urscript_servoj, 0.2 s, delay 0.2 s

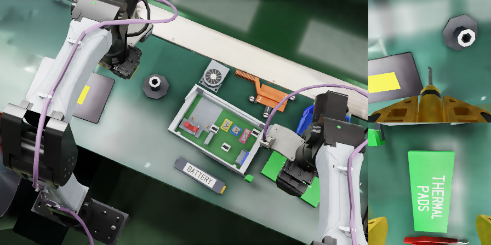R joints 9 97 71 -67 -3 -72, 278 -176 96, -8 4 -100, 98 -16 -8, 78. L joints 5 102 87 -76 0 13, 322 256 145, 0 -1 -100, -14 -99 0, 19. Camera 57 -7 1064, 22 9 -97, 39 -92 0
servoj([0.1641, 1.6959, 1.2369, -1.1767, -0.0509, -1.2489]) # right
rq_move(41) # right
servoj([0.0811, 1.7721, 1.5168, -1.3184, 0.0060, 0.2264]) # left
rq_move(204) # left

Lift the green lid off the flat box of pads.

servoj([0.1323, 1.6300, 1.0573, -1.0012, 0.0025, -1.2658]) # right
rq_move(38) # right
rq_move(241) # left
